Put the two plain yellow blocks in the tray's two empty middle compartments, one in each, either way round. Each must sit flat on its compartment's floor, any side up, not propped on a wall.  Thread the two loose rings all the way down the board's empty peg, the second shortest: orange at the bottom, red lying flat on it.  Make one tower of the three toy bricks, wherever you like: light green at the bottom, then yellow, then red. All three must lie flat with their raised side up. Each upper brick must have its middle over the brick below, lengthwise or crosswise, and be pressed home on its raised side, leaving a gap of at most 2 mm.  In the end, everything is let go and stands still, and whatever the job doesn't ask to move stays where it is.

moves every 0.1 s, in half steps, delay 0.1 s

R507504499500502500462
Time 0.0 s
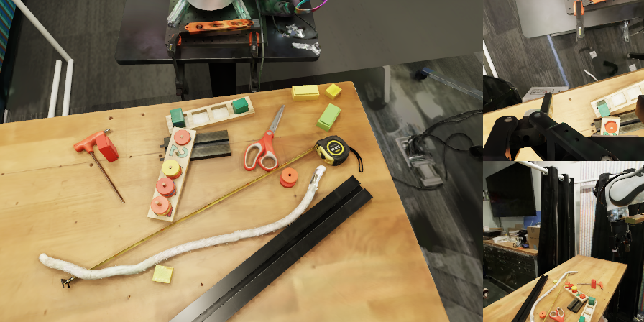C563 R451578389494598517599508485080e480493494

R517510498500502500462
R553530494497508500466
R589550489494514500475
R623570486493520501484
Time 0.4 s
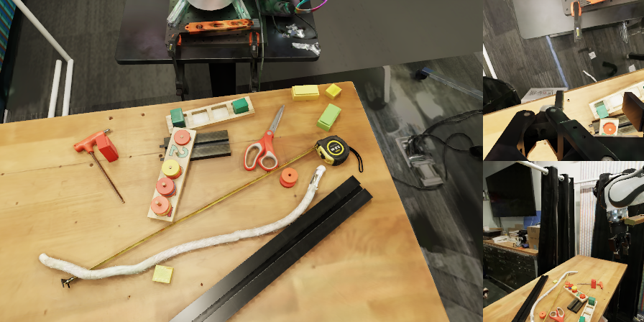C563 R455580389495598518598508484054e480493494

R640580487493524501493
R647586487491526502500
R647588487490528501500
R647588487492528499500
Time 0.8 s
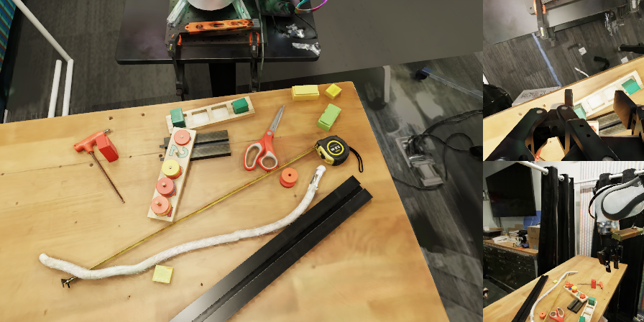C563 R475592387496599515596508474043e481492493

R644588486492528499500
R646588485492528499500
R644588484493528498500
R647588484494528500500
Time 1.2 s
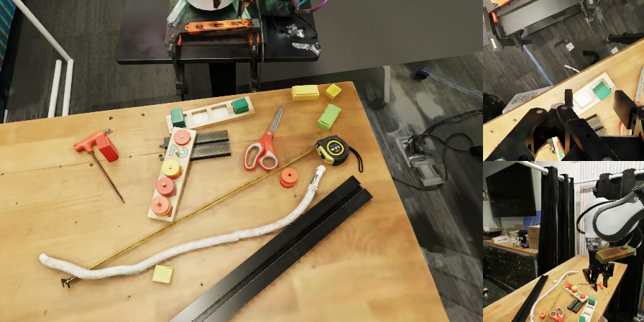C563 R498604385497599510592506462043e482491487

R649590482494528500500
R650592481496528498500
R655590480495528497500
R659588476496528495500
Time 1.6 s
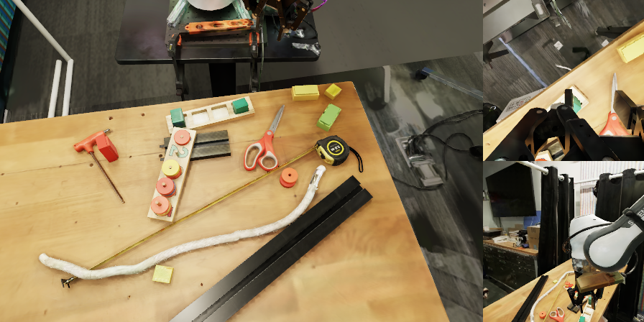C563 R519617384497600506587505451043e486489475

R661588472496528495500
R660590470497528497500
R661592472499528496500
R648586472499524496500
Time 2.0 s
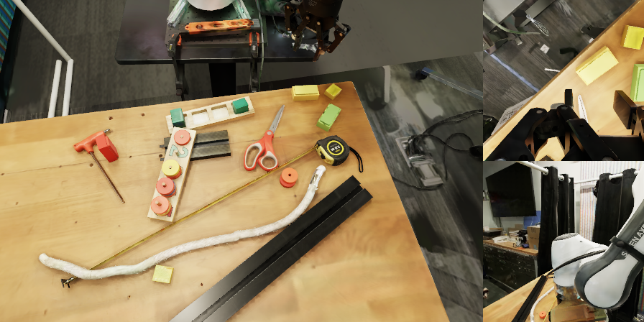C563 R540630382498600502580503440043e490490456

R637578474500522494500
R601558476500518494500
R570540477500514497500
R540522479499510498500
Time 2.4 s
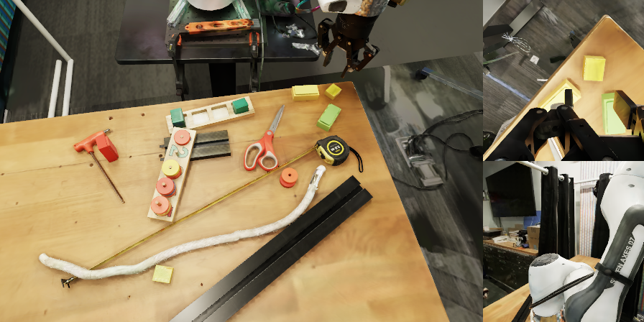C563 R558640381500600501574501433043e494495437

R521508479499506498500
R513502484
R507498486
R505498488
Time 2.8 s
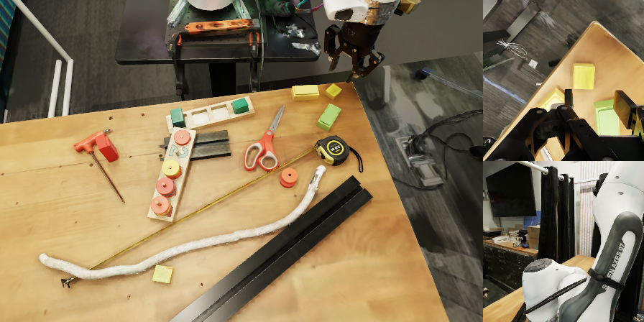C563 R561642380500600502573501431043e495498433

R505498488
R505498490
R505500493
R503502497
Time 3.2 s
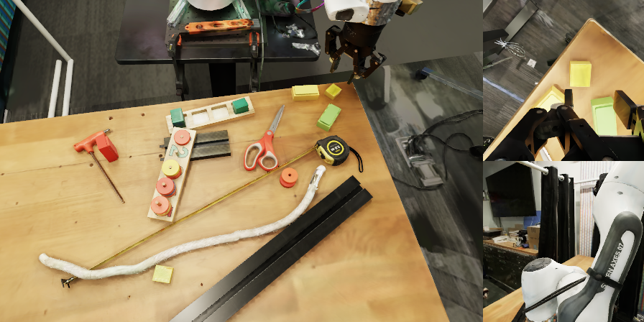C563 R561642379501600501572500431043e495498433

hold
hold
hold
hold
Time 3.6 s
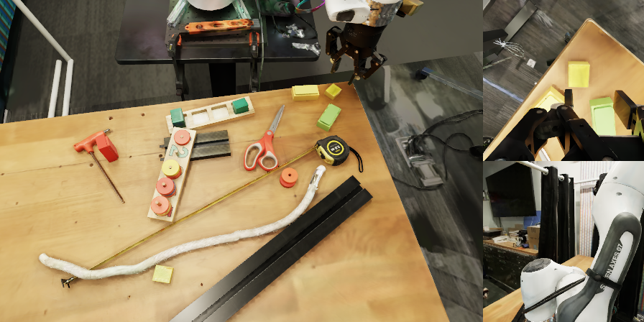C563 R562642379501600501572500430043e495498432

hold
R498500504
R497500508
R495514512498498501500
R493528517
R493554517
R492574515
R492578512
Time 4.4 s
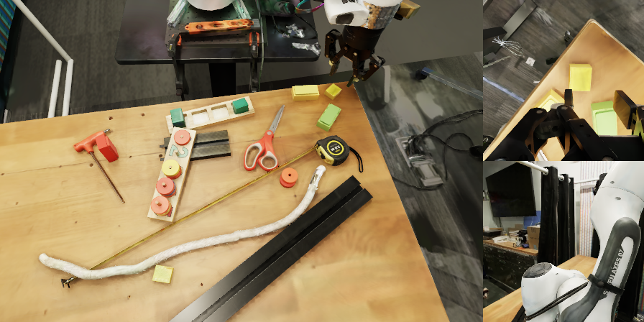C563 R562646379500600500573500431043e497499430

R495574510
R498552507
R501530502
R504512499
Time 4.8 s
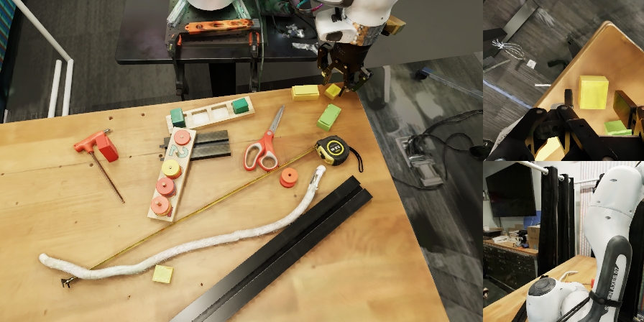C563 R560656381500600501573501431043e499504424

R505502496
R503498497
hold
hold
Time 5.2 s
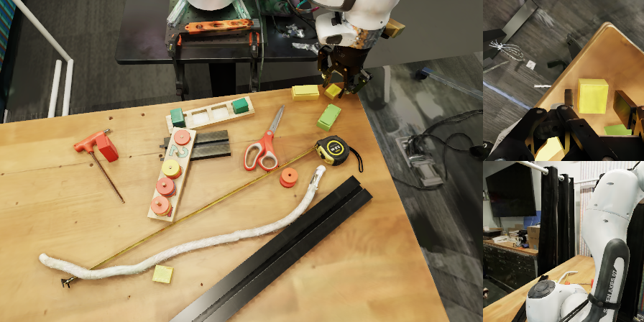C563 R561657381500600501573501431043e500505422

hold
R500498500500498500460
R500498500500498500460
R500498500500498500461
R500498500500498500470
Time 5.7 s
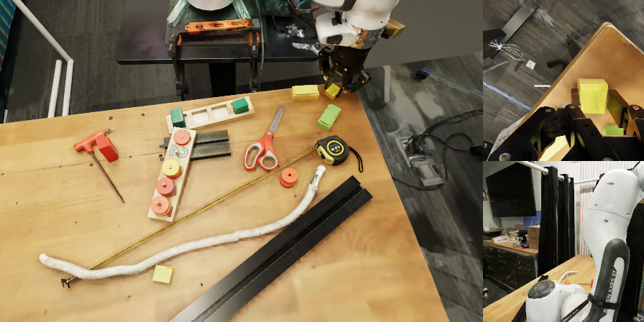C563 R561657381500600501573500431029e500505422

R500498500500498500473
R500498500500500500473
R500498500500500500473
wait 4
R498488501
R498476501
R490444498
R480412499501502502490
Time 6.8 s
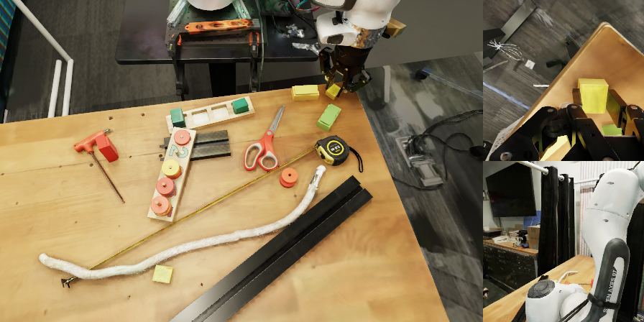C563 R562657380501600500573500431027e500504423

R433402489501510502490
R388406483501516502490
R343436480501522504490
R316462480501524504490
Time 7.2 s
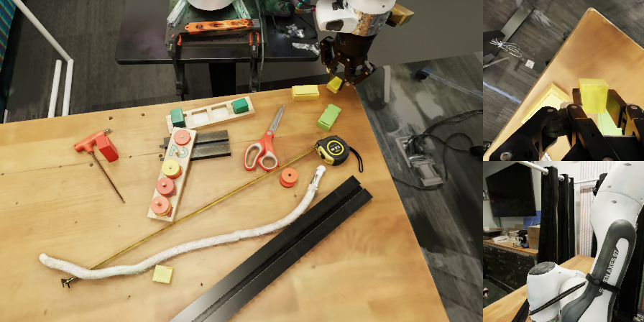C563 R556645376502600500569499427027e494499430

R310482482501526504490
R313490482503528503490
R317494478501528502490
R323494476500528500490
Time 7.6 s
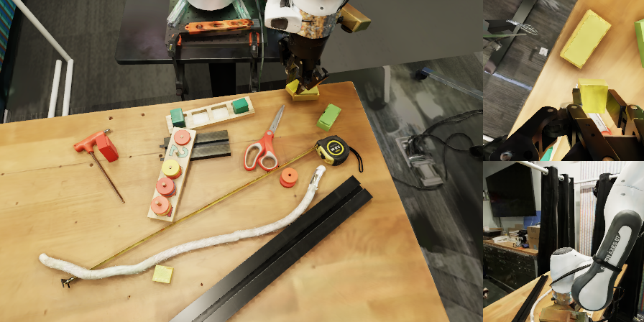C563 R530642370500600501558501418027e487494437

R326494473499528498490
R329494473499528498490
R333496475499528498490
R336500475499528498490
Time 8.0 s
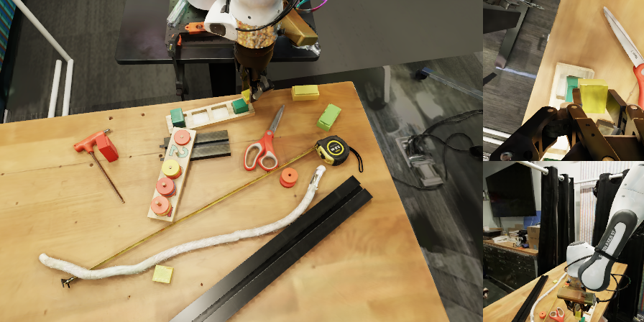C563 R504642364500600501545501411027e482493439

R358514480499526498490
R379528483499522498490
R421536489500514497490
R452540494502508499490
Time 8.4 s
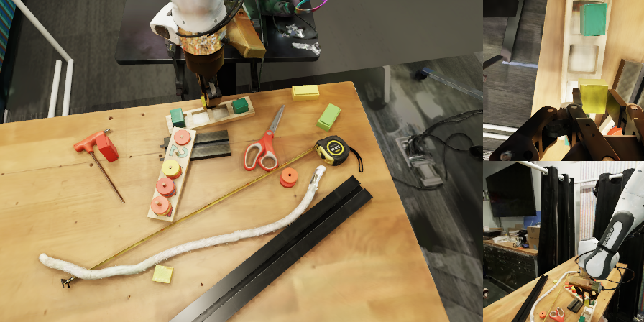C563 R482643360500600500532500405027e477493438

R478532496
R490524495
R495514494
R493510495
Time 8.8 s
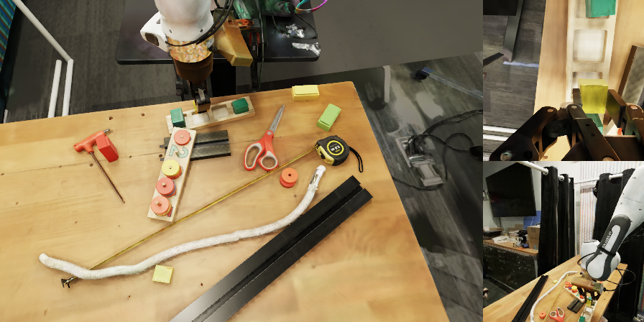C563 R478647360500600501530501405027e475495435

R493508495
R493508498
R493506498
R496506498
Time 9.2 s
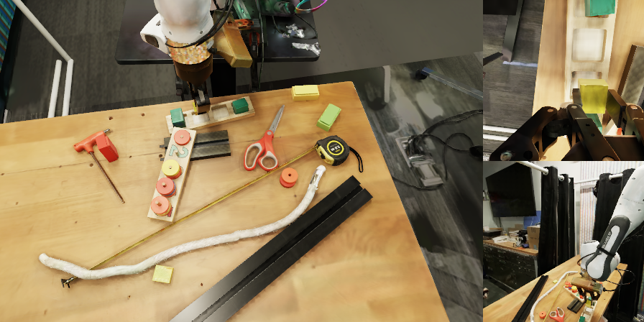C563 R478647359500600501531501405027e475495434

R496504498
hold
hold
hold
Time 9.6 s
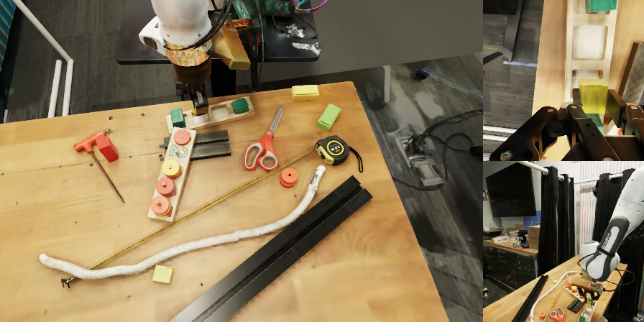C563 R477648359500600501530501405027e474496433

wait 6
R501504502
R501508502
R501520502500498500490
R500532503
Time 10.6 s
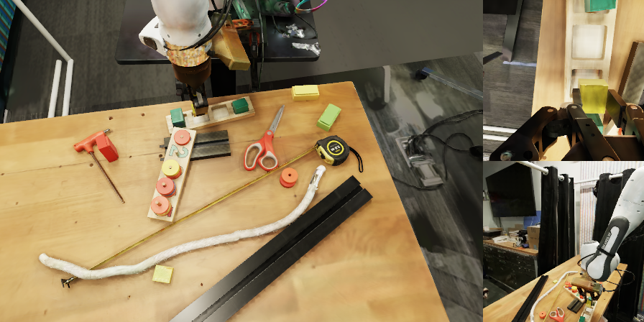C563 R477648359500600501530501405027e474496432

R500534503
R497530503
R497524500
R496520498
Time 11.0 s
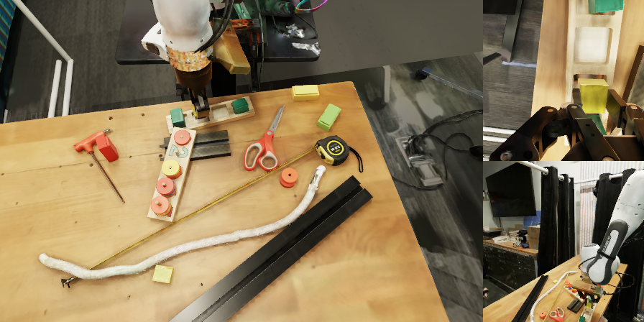C563 R478652359500600501531501405027e473497430

R497516497
R499516498
R500512497
R500510497
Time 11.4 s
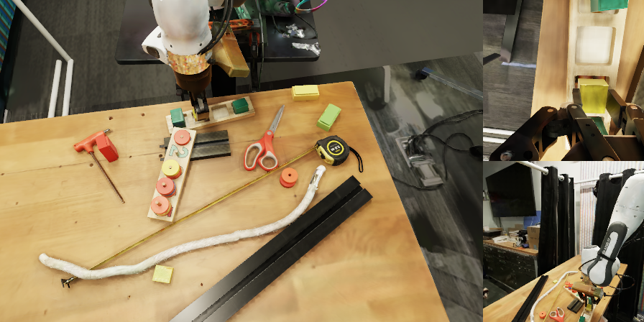C563 R477654359501600501531501405027e473498428

R500506497
R500504497
R499504498
R499504498
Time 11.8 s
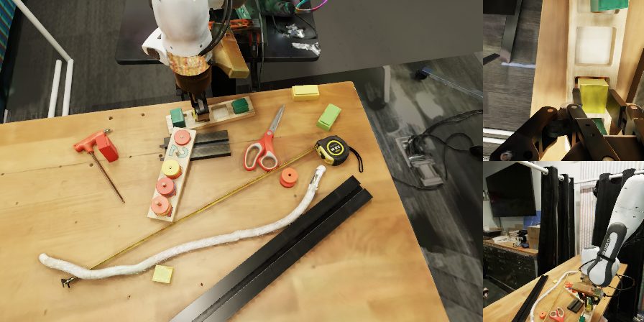C563 R477654359501600501531501405027e473499427

R500504500
hold
hold
hold
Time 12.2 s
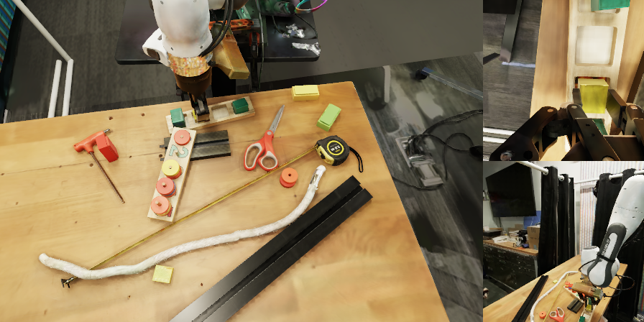C563 R477655359500600501531501405027e473499427

hold
hold
R500500500500498500514
R500500500500498500511
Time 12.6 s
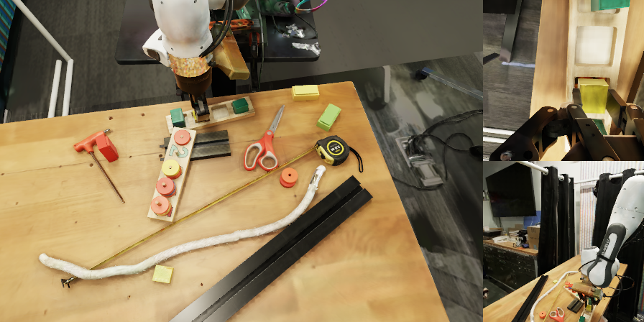C563 R477655359500600501531501405027e473499427

R500500500500498500511
R500500500500498500505
hold
hold
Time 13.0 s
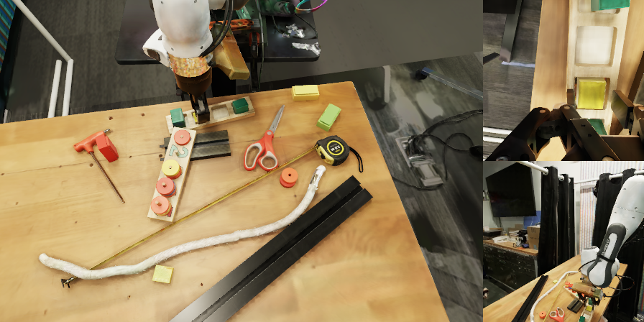C563 R477655359500600501531501405039e473499427

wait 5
R500488500
R500478500
R499442493
R498406489500496500500
R490388455502484499500
R484384424502470499500
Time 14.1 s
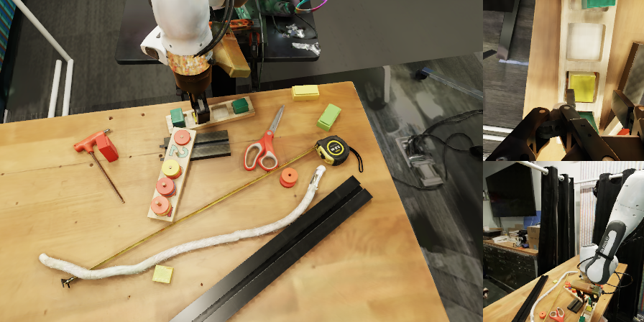C563 R477650356500600500534500406039e473498429

R477412388502458499500
R474446363504450499500
R475480349506446498500
R478504337507444496500
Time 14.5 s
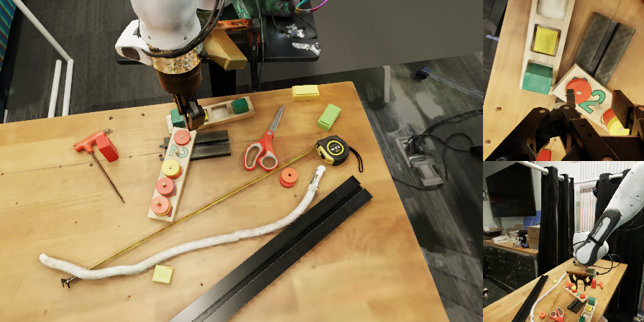C563 R474635340499600498553499415039e473497431

R476518328507442496500
R476522322507442496500
R475518318507442496500
R476514317506442498500
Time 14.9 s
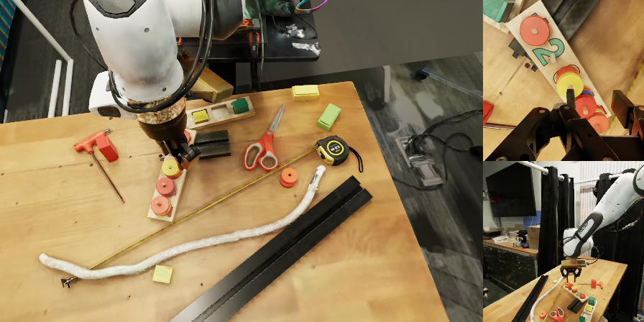C563 R470635316499600498575500434039e469506417

R478510315506442498500
R478510315506440498500
R478518321505444496500
R481524331505448496500
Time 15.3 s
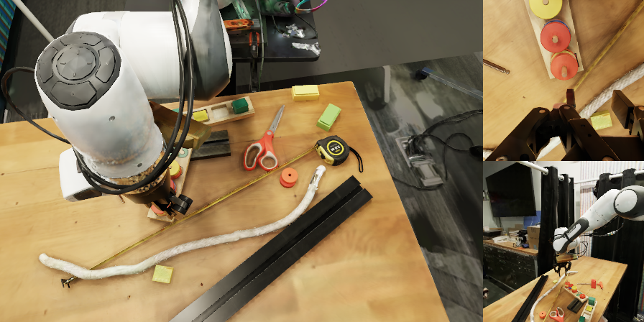C563 R466636292498600500592502460039e466523402

R487522369502464496500
R489516377497472497500
R490506390495478497500
R495508427497484497500
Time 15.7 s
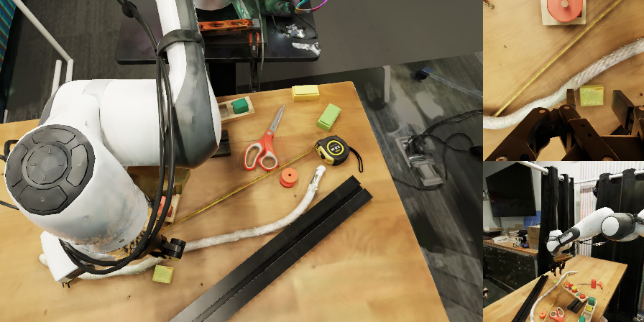C563 R463642275498600502598502479039e466544391

R501516452500490497500
R503512473
R504502483e511550491
R506494489
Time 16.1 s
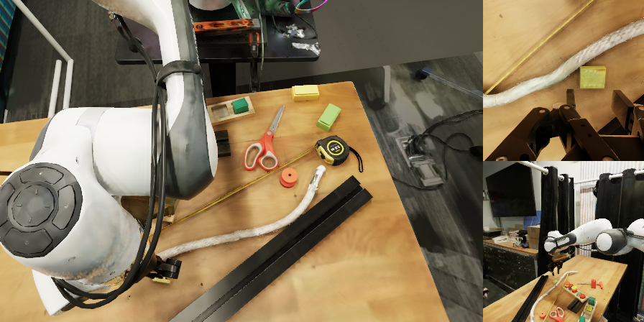C563 R462644268499600501599501483039e468558387

R506490495e503512497
R506490498e502504499
R507490499
R507492499e500498500
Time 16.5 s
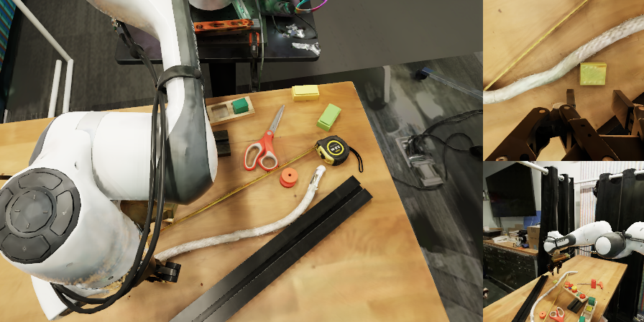C563 R462644267499600501599501484039e468561386

R507496499e498494501
R506500500e496492501
R504502502e494488502
Re494486502
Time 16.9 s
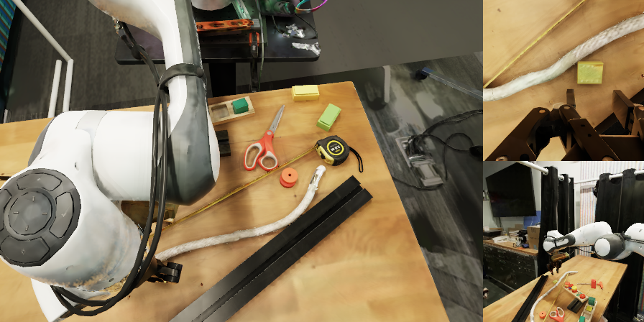C563 R463643267499600502599501484039e469563386

hold
hold
hold
hold
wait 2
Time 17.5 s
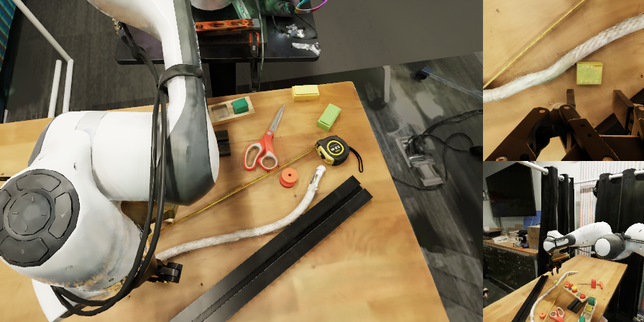C563 R463643267500600502599501484039e469563386

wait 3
R503510500500498500507
R504518499500496500507
R509544498e506526498
R510570494498494501500e510556496
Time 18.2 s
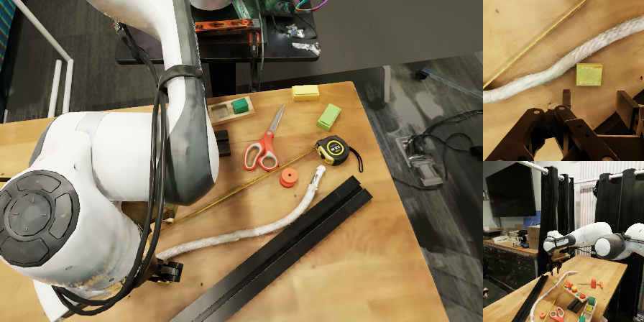C563 R463644268500600502599500485046e469563386

R511582491
R509584487
R504564483494500502500
R499542480494500502500
